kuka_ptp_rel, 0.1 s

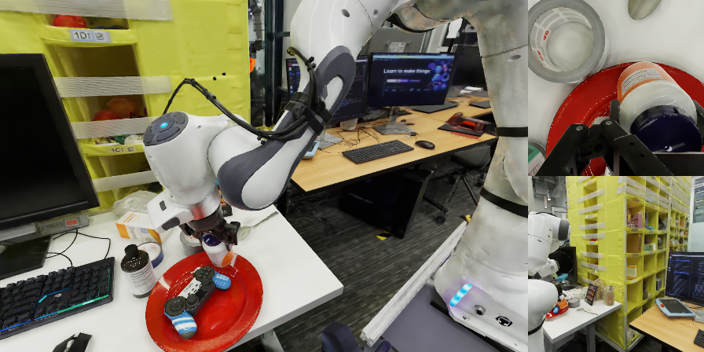R joints 19 27 31 -116 -40 128 -50, 395 -423 104, -24 -19 -95, -60 80 0, 63. Camera 579 -16 533, -55 -68 -49, -78 63 0

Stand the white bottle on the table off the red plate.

PTP_REL {A1 0.84, A2 2.12, A3 1.05, A4 3.62, A5 1.27, A6 -1.18, A7 -2.27}
GRIP(23.3)
